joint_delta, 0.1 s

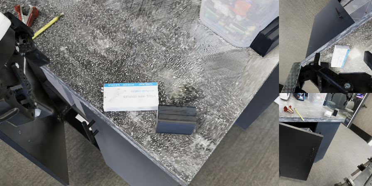R joints -1 27 3 -101 -22 142 54, 724 -3 140, 25 -17 -95, 61 79 1, 83. Camera 667 -254 535, 34 31 -89, 68 -74 1

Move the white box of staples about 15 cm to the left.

R524649465714496427561500
